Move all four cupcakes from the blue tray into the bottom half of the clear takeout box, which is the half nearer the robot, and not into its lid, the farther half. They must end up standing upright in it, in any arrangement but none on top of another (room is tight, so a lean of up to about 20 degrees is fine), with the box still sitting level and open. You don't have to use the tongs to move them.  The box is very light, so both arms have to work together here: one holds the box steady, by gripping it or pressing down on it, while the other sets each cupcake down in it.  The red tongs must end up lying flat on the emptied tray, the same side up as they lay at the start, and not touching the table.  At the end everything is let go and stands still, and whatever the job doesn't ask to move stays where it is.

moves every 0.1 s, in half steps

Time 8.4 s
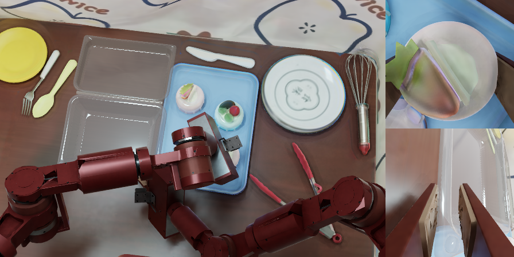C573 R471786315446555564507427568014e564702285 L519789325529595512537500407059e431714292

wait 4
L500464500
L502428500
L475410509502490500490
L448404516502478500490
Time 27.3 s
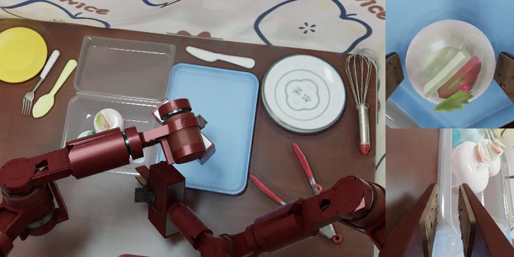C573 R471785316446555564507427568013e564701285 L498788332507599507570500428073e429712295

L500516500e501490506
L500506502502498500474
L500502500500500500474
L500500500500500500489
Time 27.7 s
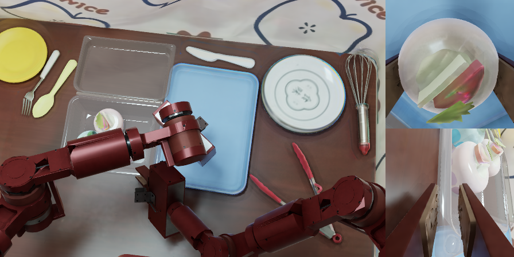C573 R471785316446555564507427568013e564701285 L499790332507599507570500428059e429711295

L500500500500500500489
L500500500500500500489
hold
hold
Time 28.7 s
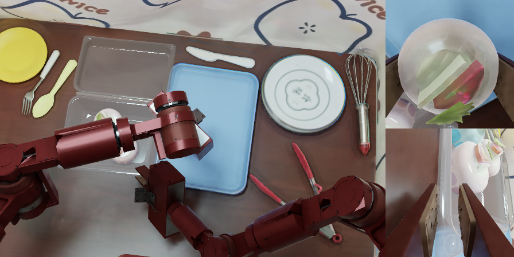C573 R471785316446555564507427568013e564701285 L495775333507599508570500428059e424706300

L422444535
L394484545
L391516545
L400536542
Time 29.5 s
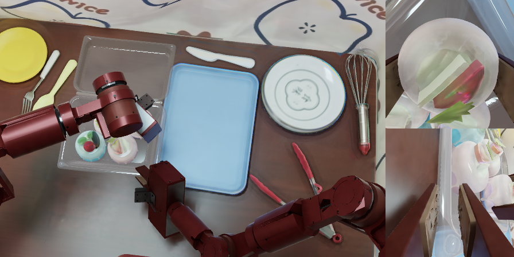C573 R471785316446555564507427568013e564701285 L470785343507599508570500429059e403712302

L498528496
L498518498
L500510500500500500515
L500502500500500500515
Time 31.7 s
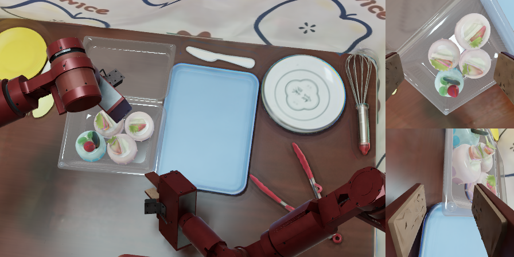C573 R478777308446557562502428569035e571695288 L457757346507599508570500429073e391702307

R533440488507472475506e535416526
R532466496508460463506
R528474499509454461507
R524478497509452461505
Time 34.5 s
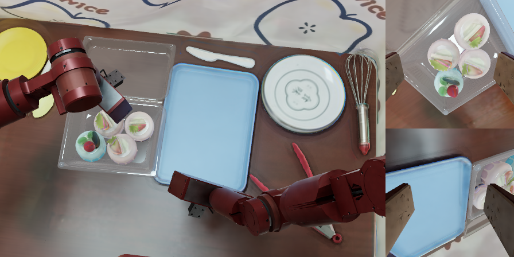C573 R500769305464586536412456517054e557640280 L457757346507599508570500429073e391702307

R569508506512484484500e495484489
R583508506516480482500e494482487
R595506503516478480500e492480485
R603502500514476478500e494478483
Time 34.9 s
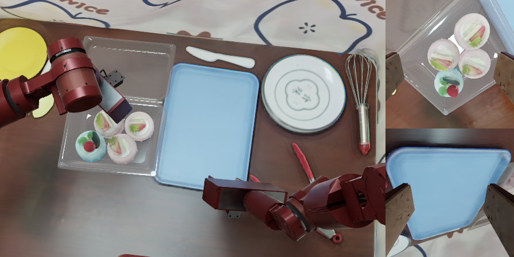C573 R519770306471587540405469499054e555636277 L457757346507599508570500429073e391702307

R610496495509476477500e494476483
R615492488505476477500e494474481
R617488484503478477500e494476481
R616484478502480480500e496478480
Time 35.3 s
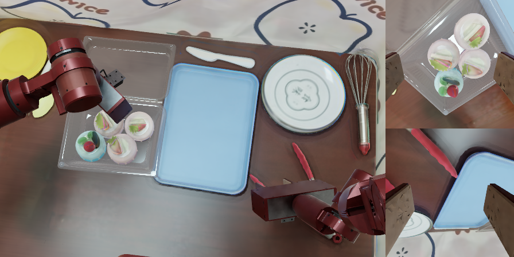C573 R545768303479590539403486481054e554631273 L457757346507599508570500429073e391702307

R612480473498484482500e496480482
R605478469494486483500e496480482
R595476469492488483500e496480482
R581476468492492485500e498484486
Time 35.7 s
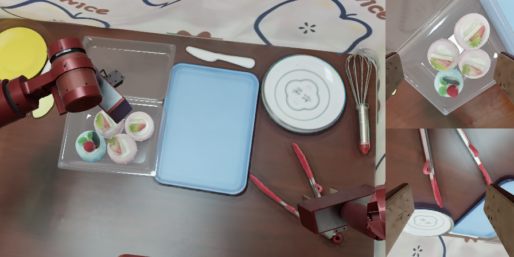C573 R567764296488594533404497472054e553627269 L457757346507599508570500429073e391702307

R565480470495496489500e499488488
R548484478495496493500e499492492
R527490487e500496496
R509496495e500498498
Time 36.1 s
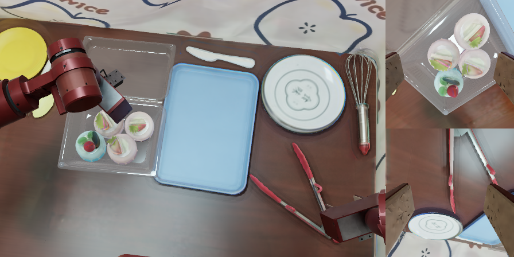C573 R576761292491595530404501470054e553626268 L457757346507599508570500429073e391702307

hold
hold
hold
hold
R496528504500500500489
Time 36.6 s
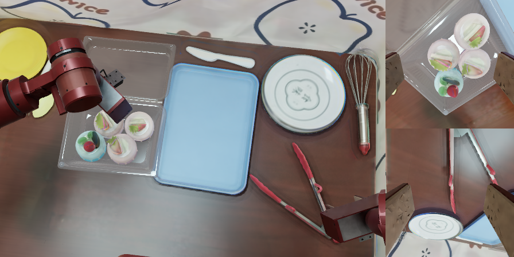C573 R576762292492595530404501471050e553627269 L457757346507599508570500429073e391702307

R493554509500498500489
R489580511500496500500e518568550
R488596516500496500500e527582557
R491588513
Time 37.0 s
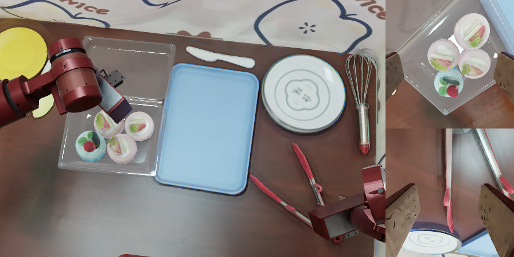C573 R573778295491595530405501468045e556641278 L457757346507599508570500429073e391702307

R493576513
R495558513e530546529
R495546507e541530525
R499530506
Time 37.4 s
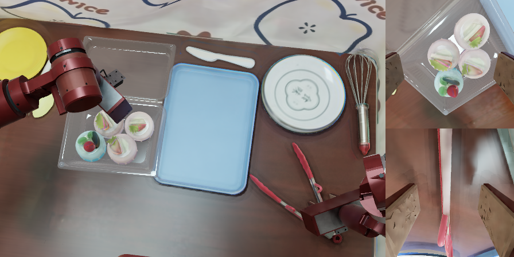C573 R572790298490595530405501467045e560652283 L457757346507599508570500429073e391702307

R498518502
R500508502500500500460e521502508
R500502500500500500460e521496506
R500500502500502500483
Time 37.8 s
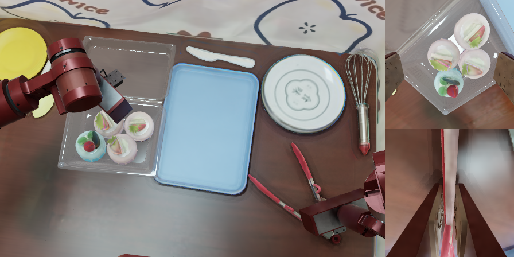C573 R572792298491595530405501468007e563653285 L457757346507599508570500429073e391702307

R500500500500500500494
R502500500500498500494
R500500500500498500494
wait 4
R500466500
R500434500
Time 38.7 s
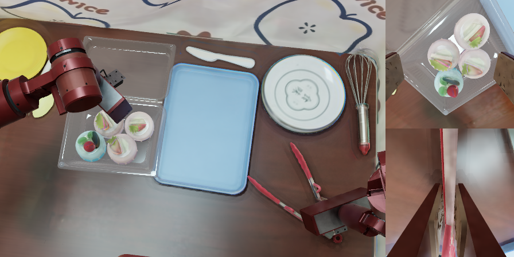C573 R572787298490595530406501467007e564648283 L457757346507599508570500429073e391702307

R480418520500506500494e535404476
R460412535500512500494e542398467
R436448554502518500494
R417486568502522500494
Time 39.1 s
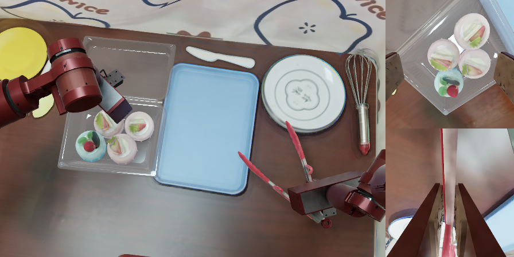C573 R562774307494595531403502477007e567633279 L457757346507599508570500429073e391702307

R405502570500522502494
R407506569500524502494
R409506567500524500494
R409506565498522500494
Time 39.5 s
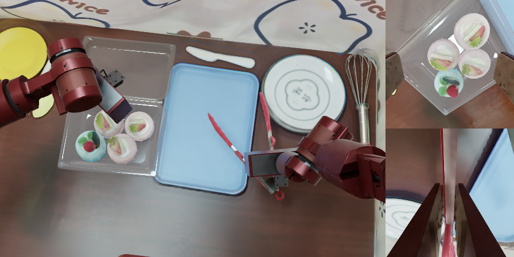C573 R542775323499595532400501494007e559639279 L457757346507599508570500429073e391702307

R409506565498522500494
R407508565500524500494
R427536549500518502494
R447560532500512502494
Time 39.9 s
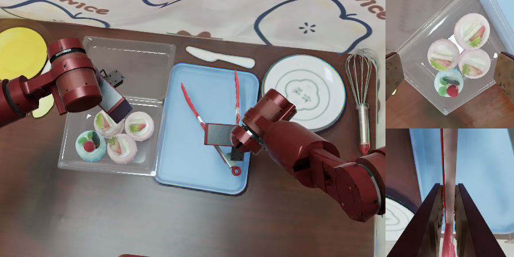C573 R524779336503595532400500509007e551651281 L457757346507599508570500429073e391702307

R476562515498506500494
R492558501
R500542498
R500526498
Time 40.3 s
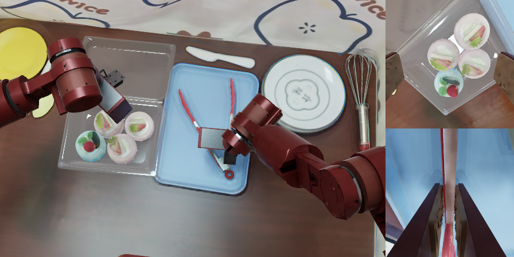C573 R522790336504595531401500510007e550663283 L457757346507599508570500429073e391702307

R500512498
hold
hold
hold
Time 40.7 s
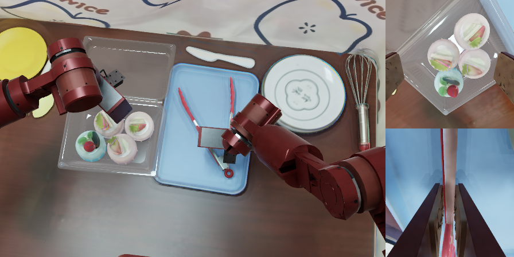C573 R522791337504595531401500510007e550664283 L457757346507599508570500429073e391702307

R500500500500502500524
R500500500500502500524
R500500500500500500507
hold
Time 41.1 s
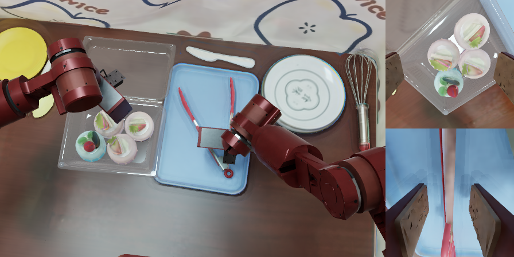C573 R522791337504595531401500511030e550664283 L457757346507599508570500429073e391702307

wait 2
R499466492
R498434484
R502408470502500500522
R509396453502500500522
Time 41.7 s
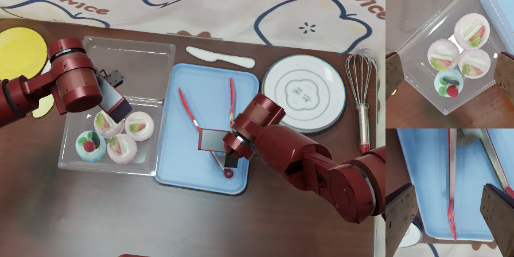C573 R523776330504595531401500511050e550649279 L457757346507599508570500429073e391702307

R511406456502500500526
R511422458500500500522e519420474
R506458479e519460490
R502488500
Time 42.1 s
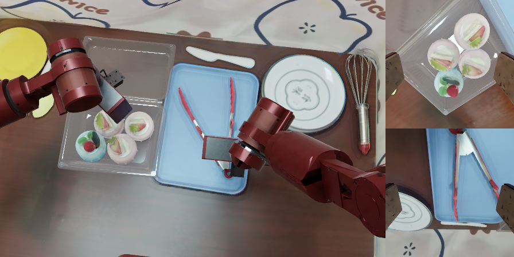C573 R524763324504595531401500511074e552634274 L457757346507599508570500429073e391702307

hold
hold
hold
hold
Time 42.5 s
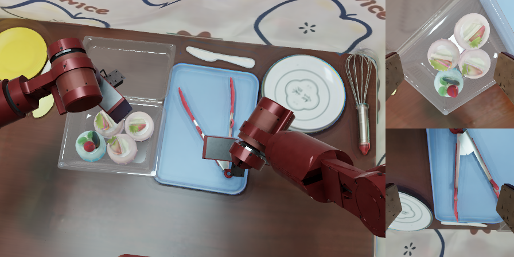C573 R524763324504595531401500511074e552634274 L457757346507599508570500429073e391702307

hold
hold
hold
hold
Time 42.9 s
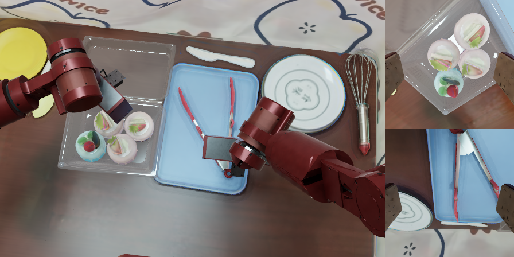C573 R524763324504595531401500511074e552634274 L457757346507599508570500429073e391702307

hold
hold
hold
hold
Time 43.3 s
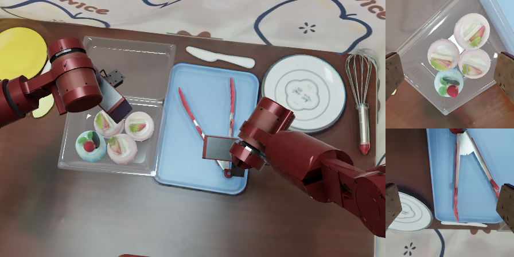C573 R524763324504595531401500511074e552634274 L457757346507599508570500429073e391702307

done
